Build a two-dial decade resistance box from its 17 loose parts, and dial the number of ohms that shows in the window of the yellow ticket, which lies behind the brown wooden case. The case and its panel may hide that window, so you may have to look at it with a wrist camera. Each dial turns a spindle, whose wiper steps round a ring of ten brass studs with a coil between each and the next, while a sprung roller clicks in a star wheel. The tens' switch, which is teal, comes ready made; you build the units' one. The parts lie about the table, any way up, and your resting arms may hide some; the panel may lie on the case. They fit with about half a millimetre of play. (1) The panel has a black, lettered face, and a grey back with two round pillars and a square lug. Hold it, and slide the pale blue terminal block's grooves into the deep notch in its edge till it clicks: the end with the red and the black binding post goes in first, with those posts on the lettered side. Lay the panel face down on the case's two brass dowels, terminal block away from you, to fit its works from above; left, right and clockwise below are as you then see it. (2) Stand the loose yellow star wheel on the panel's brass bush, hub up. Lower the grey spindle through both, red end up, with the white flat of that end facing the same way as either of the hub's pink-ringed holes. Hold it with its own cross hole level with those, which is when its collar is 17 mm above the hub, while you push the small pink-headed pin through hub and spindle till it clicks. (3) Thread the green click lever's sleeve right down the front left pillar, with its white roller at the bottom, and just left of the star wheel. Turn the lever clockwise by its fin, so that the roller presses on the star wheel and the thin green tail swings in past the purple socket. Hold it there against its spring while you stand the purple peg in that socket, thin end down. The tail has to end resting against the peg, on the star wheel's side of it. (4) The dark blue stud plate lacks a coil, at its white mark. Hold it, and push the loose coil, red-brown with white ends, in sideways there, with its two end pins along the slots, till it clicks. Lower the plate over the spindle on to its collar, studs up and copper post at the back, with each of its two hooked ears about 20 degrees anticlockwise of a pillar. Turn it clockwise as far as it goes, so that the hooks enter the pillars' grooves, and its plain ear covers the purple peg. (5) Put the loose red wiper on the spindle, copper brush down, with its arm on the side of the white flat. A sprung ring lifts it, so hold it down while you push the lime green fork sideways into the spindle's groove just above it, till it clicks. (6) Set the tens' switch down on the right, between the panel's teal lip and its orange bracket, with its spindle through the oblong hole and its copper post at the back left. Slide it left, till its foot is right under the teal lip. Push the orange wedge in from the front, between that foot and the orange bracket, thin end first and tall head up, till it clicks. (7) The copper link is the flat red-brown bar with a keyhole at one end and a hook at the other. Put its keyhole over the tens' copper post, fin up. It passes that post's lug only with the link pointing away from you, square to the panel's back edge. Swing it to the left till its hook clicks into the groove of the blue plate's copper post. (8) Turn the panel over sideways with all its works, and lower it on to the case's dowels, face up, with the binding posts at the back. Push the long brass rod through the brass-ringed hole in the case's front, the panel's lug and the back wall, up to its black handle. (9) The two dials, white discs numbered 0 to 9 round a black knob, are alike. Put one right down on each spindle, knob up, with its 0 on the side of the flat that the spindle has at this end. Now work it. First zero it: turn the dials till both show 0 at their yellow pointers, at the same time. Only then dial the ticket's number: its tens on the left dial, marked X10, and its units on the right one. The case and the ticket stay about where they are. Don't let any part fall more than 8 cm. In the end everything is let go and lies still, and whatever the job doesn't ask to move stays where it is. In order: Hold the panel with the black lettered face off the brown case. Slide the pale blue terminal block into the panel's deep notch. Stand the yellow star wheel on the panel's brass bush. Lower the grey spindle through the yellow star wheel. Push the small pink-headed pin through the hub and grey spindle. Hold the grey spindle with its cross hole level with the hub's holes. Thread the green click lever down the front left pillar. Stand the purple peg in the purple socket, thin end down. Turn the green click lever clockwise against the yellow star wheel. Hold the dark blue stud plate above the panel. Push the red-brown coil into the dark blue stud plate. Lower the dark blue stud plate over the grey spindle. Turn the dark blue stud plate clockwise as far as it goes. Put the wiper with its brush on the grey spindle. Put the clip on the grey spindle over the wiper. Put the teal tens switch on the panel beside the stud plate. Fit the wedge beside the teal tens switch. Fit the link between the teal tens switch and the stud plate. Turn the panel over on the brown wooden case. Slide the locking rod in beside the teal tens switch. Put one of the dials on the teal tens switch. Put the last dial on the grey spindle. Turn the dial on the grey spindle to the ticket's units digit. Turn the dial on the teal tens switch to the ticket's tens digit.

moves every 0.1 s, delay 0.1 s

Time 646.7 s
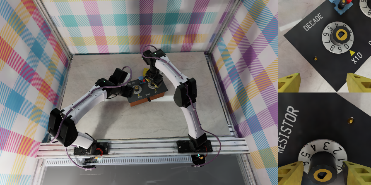C560 R524713390501600499576499436047 L482700369529586542591489461055

R497501499501499501495
R497500500
R497500501
R497500501
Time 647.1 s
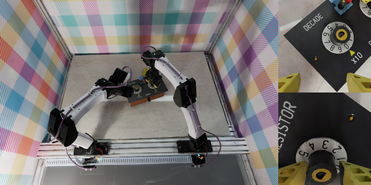C560 R524714389502600498577498436041 L482700369529586542591489461055

R497499501502500501460
R497498501502500501460
R499498500501500501469
R499498500501500501469
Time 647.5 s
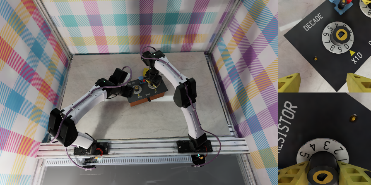C560 R523714389501600499577499436032 L482700369529586542591489461055

R499498500501500501469
R499498500
R499498500
R499498500
